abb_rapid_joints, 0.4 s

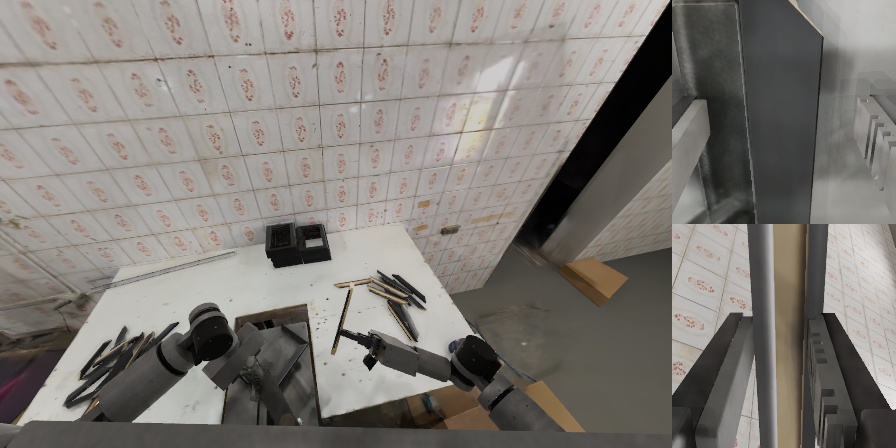R joints 104 -102 67 63 111 -57 -56, 326 -5 252, 20 94 29, -59 -12 80, 15. L joints -94 -87 137 -103 -13 101 -107, 312 272 22, -8 -13 -99, 85 -53 0, 42. Torso joints 127. Base. Camera 78 -2 793, 77 3 -64, 2 -100 -2
T_ROB_R: MoveAbsJ [104.1,-102.4,66.7,63.1,111.3,-56.8,-56.2], vmax, fine, tool0;
T_ROB_R: g_MoveTo 15.2;
T_ROB_L: MoveAbsJ [-93.8,-87.4,136.5,-102.9,-13.3,100.8,-107.1], vmax, fine, tool0;
T_ROB_L: g_MoveTo 41.7;
Set_torso [127.1];
Set_base [0.0,0.0,0.0];

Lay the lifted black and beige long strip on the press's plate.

T_ROB_R: g_MoveTo 0.0;
T_ROB_L: MoveAbsJ [-95.4,-87.4,136.5,-108.1,-14.7,106.8,-108.5], vmax, fine, tool0;
T_ROB_L: g_MoveTo 41.9;
